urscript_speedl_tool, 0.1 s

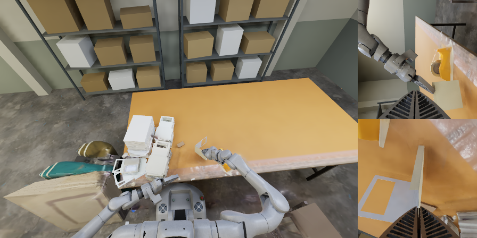R 168 1165 621, -36 75 55, -66 20 -72, 1. L -47 1054 375, 87 14 47, -14 99 -3, 0. Camera 1333, -2 77 64, 100 3 0

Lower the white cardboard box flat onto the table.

speedl(in_tool([0.005, 0.106, -0.002, 0.56, 0.03, -0.45]), a=5) # right
rq_move(255) # right
speedl(in_tool([0.000, 0.000, 0.000, 0.00, 0.00, 0.00]), a=5) # left
rq_move(255) # left
